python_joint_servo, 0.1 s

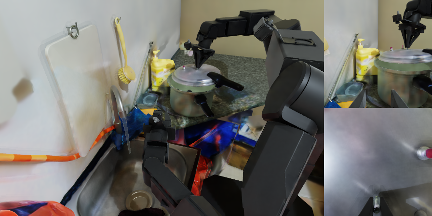R joints -64 83 64 -124 -88 4 77, 306 -321 231, 16 19 -97, 70 -72 -2, 7. L joints 22 -42 -37 100 49 -45 11, 359 81 219, 19 -95 25, -98 -19 1, 25. Camera 173 662 656, 25 -78 -57, -95 -31 0
right.servo_j([-1.109, 1.447, 1.125, -2.162, -1.540, 0.072, 1.344])
right.gripper.move(0.007)
left.servo_j([0.378, -0.737, -0.646, 1.744, 0.857, -0.786, 0.193])
left.gripper.move(0.025)

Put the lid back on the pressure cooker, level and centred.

right.servo_j([-1.120, 1.422, 1.124, -2.172, -1.522, 0.050, 1.330])
right.gripper.move(0.000)
